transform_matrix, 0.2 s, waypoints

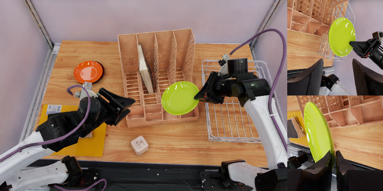R 259 -179 243, 49 47 -73, -11 -80 -59, 6. L 188 78 295, 76 -50 -42, 25 -38 89, 46. Camera -172 8 961, 52 2 -86, 2 -100 -1
right matrix: 0.867 -0.111 0.486 0.259 -0.368 -0.800 0.475 -0.179 0.336 -0.590 -0.734 0.243; gripper: 0.006
left matrix: 0.605 0.252 0.756 0.188 0.780 -0.377 -0.499 0.078 0.160 0.891 -0.424 0.295; gripper: 0.046

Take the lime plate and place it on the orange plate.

right matrix: 0.860 -0.091 0.503 0.244 -0.474 -0.507 0.719 -0.101 0.190 -0.857 -0.479 0.261; gripper: 0.000
left matrix: 0.600 0.264 0.756 0.186 0.781 -0.398 -0.481 0.080 0.174 0.879 -0.444 0.288; gripper: 0.047
